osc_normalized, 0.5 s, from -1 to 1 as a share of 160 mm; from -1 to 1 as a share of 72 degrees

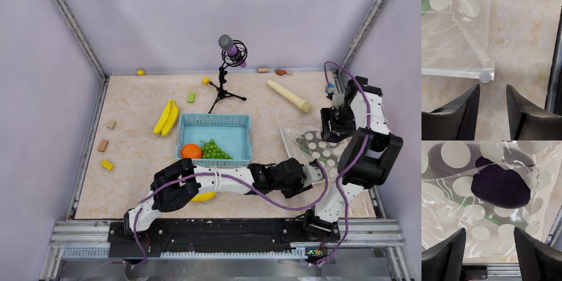R 323 -420 109, 14 1 -99, 0 -100 -1, 56. L 139 -269 86, 17 -79 -59, -98 -20 -1, 32. Camera -159 13 964, 48 3 -87, 0 -100 -3

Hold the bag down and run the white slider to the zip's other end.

[-0.009, 0.005, -0.173, -0.001, -0.004, -0.003, -0.28, -0.004, -0.001, -0.003, 0.004, -0.003, 0.001, 0.28]
